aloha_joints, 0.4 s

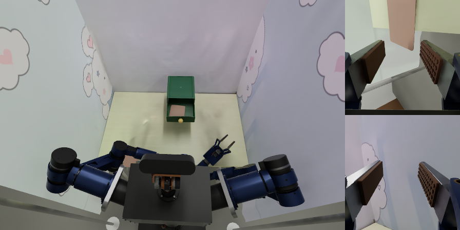R joints 117 -104 46 -50 -146 -40, 312 -330 219, 55 -66 51, -65 -72 -23, 46. L joints 31 123 -46 -62 124 -94, 203 209 38, 3 84 -54, -1 -54 -84, 45. Camera -187 -29 1282, 52 3 -85, 4 -100 -1
[0.533, 2.138, -0.807, -1.077, 2.170, -1.636, 0.59, 2.044, -1.810, 0.806, -0.875, -2.541, -0.699, 0.61]

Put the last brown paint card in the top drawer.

[0.601, 2.196, -0.678, -0.978, 2.120, -1.571, 0.60, 2.044, -1.810, 0.806, -0.875, -2.541, -0.699, 0.60]
